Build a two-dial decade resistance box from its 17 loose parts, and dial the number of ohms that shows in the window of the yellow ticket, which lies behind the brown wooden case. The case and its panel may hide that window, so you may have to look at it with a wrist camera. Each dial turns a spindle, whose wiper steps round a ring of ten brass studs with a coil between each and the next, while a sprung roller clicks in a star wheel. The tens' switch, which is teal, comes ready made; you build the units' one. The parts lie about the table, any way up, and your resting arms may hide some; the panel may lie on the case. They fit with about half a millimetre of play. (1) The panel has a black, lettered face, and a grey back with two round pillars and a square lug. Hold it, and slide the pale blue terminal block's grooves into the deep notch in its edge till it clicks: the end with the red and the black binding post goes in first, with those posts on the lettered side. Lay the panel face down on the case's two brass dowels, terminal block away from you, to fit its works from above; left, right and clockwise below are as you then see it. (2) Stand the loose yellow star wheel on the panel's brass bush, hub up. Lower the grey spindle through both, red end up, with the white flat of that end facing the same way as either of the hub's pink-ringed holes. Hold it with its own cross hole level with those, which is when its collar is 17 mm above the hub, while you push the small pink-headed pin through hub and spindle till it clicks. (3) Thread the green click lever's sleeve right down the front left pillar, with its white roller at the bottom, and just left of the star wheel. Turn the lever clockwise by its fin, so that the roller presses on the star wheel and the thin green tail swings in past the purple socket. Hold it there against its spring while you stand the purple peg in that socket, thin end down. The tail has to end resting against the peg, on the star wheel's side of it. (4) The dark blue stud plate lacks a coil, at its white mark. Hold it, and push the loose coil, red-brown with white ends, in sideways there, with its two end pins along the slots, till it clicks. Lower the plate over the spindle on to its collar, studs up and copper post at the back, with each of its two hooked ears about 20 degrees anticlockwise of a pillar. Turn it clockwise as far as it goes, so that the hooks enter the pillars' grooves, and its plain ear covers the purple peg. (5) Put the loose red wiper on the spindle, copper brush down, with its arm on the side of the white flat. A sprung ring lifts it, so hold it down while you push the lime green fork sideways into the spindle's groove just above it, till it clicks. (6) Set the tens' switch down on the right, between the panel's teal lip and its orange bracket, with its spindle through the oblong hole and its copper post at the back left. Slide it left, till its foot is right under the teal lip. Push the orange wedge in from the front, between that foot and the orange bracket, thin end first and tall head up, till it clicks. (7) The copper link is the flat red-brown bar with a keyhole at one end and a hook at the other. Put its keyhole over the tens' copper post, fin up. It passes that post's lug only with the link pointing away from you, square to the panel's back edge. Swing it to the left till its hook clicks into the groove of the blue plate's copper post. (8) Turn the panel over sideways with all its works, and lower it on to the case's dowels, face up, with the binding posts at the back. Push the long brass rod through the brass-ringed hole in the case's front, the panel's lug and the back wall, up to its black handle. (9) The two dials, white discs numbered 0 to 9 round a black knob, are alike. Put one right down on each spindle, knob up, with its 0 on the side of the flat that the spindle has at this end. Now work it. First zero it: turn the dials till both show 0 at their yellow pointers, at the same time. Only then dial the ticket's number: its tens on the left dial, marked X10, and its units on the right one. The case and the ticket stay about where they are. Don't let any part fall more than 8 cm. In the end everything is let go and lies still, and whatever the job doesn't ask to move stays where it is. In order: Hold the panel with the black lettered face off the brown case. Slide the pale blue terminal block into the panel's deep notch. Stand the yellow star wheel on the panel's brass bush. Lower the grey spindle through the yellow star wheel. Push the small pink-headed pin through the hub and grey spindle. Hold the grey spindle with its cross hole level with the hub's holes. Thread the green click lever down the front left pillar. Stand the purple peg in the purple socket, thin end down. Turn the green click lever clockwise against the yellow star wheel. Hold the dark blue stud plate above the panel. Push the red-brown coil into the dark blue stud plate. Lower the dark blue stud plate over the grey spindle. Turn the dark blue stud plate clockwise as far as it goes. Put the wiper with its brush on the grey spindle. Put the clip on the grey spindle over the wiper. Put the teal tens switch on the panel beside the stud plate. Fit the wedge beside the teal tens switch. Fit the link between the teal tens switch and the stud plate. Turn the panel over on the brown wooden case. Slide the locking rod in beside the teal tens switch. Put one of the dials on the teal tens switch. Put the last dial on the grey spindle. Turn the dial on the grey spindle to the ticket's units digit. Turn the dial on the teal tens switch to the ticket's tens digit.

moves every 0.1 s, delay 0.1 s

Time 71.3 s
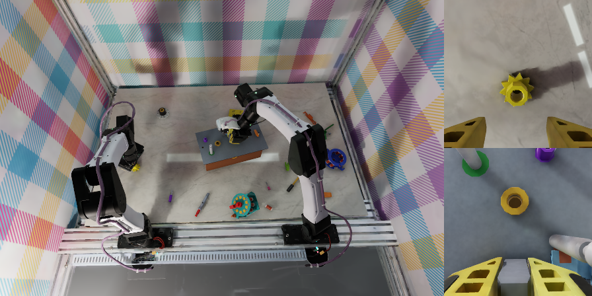C560 R507711382452587486472501596018 L408725363478597512538497593045

R499502501
R499503500
R500504499
R500505499
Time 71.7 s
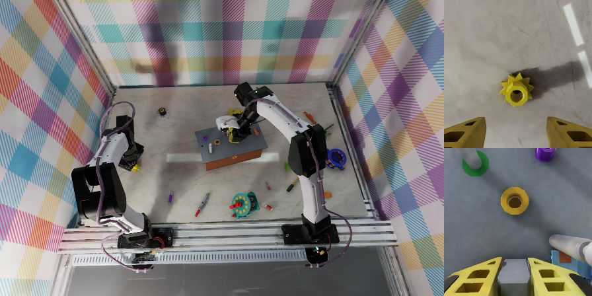C560 R507710382452587487472500596018 L408725363478597512538497593045

R500505499
R500504499
R500504499
R500503499
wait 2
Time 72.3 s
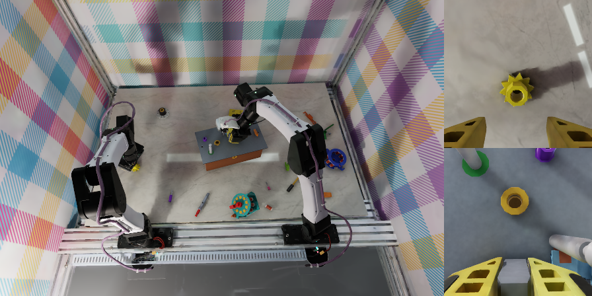C560 R507711382452587486473500596018 L408725363478597512538497593045

hold
R501502499
R501504499
R500506497
R499508495
R499507495
R499505497
R500504497
